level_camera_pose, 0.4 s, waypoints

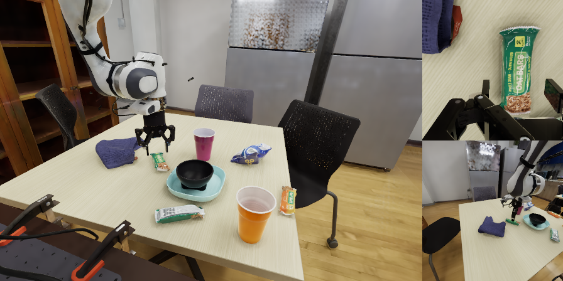R -188 383 686, 0 100 -1, 91 0 41, 67. Camera 440, 2 43 90, 100 -4 0
R453596422500600499591500541067

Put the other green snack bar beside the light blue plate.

R454607422500600500590500543068
